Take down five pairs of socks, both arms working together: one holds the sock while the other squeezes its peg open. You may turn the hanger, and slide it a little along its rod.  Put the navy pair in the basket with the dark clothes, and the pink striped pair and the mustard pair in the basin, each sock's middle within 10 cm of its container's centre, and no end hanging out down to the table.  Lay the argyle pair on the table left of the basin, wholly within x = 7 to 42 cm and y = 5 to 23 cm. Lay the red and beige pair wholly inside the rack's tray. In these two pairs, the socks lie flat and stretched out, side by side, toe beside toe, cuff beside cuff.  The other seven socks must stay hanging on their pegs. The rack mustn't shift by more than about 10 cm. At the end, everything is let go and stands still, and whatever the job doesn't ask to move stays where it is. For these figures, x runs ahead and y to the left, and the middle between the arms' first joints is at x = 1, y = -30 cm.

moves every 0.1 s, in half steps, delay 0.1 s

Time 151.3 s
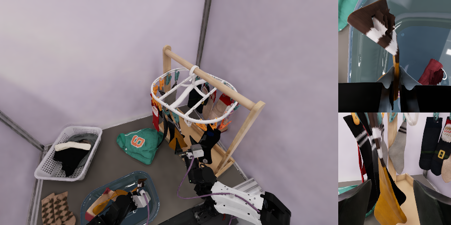C547 R521653353479462590597498522064 L455714304530562572552553433004

L515498517
L515498515
L515498515
L514496514
L511494509
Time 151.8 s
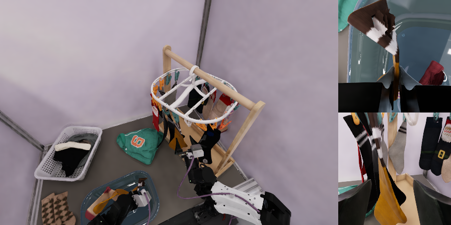C547 R521653353479462590597498522064 L455715306529562573552554434004

L510492506
L509492504
L507494503
L506494502
L502496501
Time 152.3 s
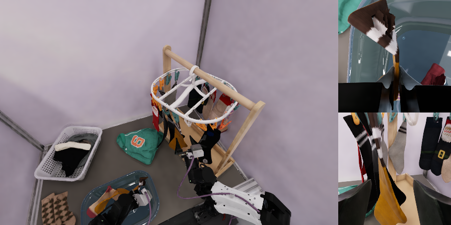C547 R521653353479462590597498522064 L456715306530561573553553434004

hold
hold
hold
hold
hold
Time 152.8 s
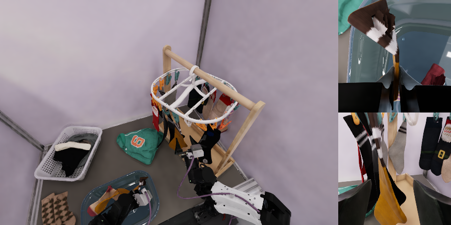C547 R521653353479462590597498522064 L456714306530561573554553434004

hold
hold
hold
hold
hold
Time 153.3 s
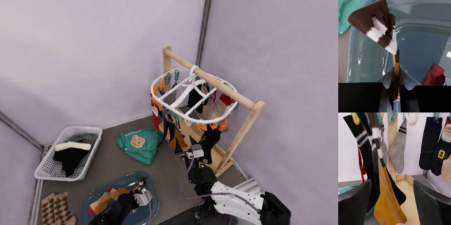C547 R521653353479462590597498522064 L456714306530561573554553434004

hold
hold
hold
hold
hold
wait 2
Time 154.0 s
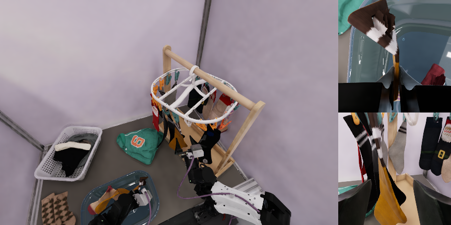C547 R521653353479462590597498522064 L457714306530561573554553434004

hold
hold
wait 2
L500502500499500502526
L500502500499500502526
L500502500499500502523
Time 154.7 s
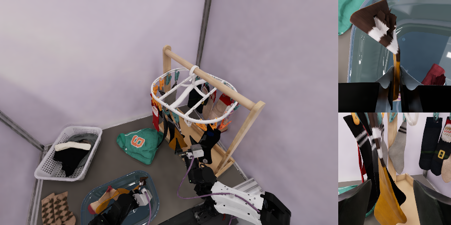C547 R521653353479462590597498522064 L457714306530561574554553434028

hold
hold
hold
hold
hold
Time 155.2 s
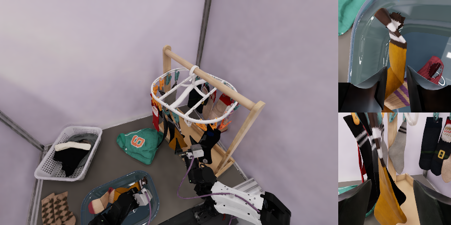C547 R521653353479462590597498522064 L457714307531560574554553434029

L498504499
L490462478
L482422460
L476388453502500496500
L472380454501496492500
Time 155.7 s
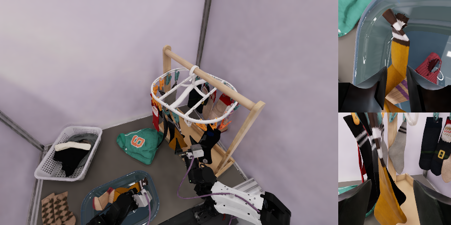C547 R521653353479462590597498522064 L457706304532559574553554434029

L468420472497494486500
L473456487492496482500
L480474507495496470500
L487468525500496459500
L501452535506500448500
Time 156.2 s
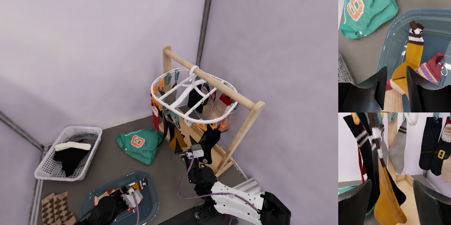C547 R521653353479462590597498522064 L452688303537551578563548439029

L513440542513502443500
L520434545516504440500
L522430546519504439500
L519430547520504437500
L517436548519504439500
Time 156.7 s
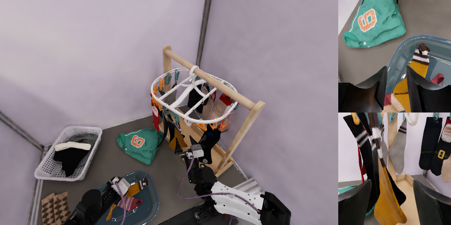C547 R521653353479462590597498522064 L452677312548530583577531444029

L515442547516504440500
L514446545516506440500
L518444544516506442500
L521440543517506442500
L540432549518512451500
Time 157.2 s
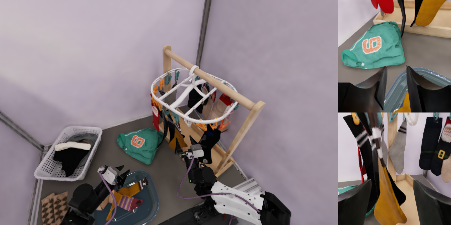C547 R521653353479462590597498522064 L455667322553506585584509447029

L552422556518516456500
L573406565521520465507
L588386569526524470507
L600380567526526474509
L603390565525528476505
